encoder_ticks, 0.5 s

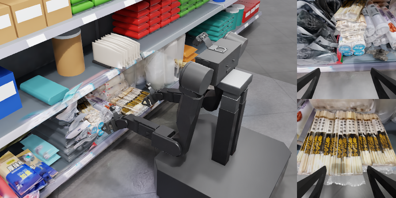R joints -11 -4 9 -70 1 -9 30, 626 -129 111, 78 1 -63, 2 -100 1, 79. L joints 5 -8 0 85 1 -1 -33, 605 266 168, 84 6 -54, 0 -99 -13, 99. Torso joints 272. Base. Camera -411 1288 1325, 48 -67 -56, -81 -58 0
1919,2007,2155,1253,2057,1943,2393,79,2109,1954,2048,3011,2059,2036,1673,99,272,0,0,2048

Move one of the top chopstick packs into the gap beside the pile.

1915,2007,2155,1256,2055,1942,2392,80,2109,1954,2048,3011,2059,2036,1673,99,272,0,0,2048
